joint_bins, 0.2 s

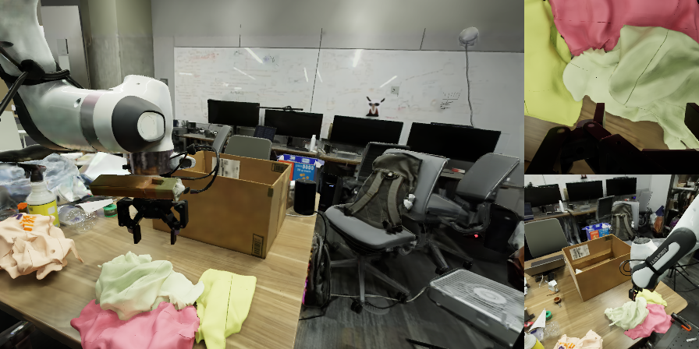R joints -11 -2 14 -155 -1 153 -10, 404 20 164, 0 -1 -100, -23 97 -1, 72. Camera 8 -268 464, 96 13 -26, 16 -98 9

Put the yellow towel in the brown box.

122 129 122 127 125 129 128 222
